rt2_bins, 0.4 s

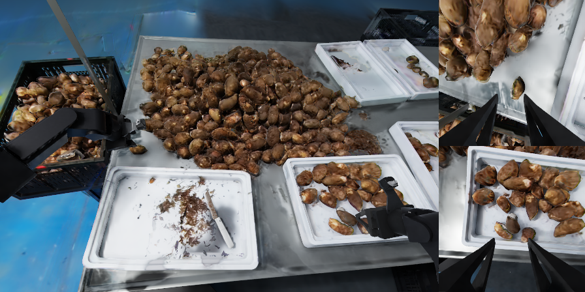R 303 -683 143, 39 -1 -92, 9 -99 5, 58. L 622 4 85, 30 -34 -89, -95 -13 -28, 44. Camera 185 -206 714, 53 -11 -84, -8 -99 8

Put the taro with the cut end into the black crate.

0 128 128 128 128 128 128 105 129 128 108 137 132 118 120
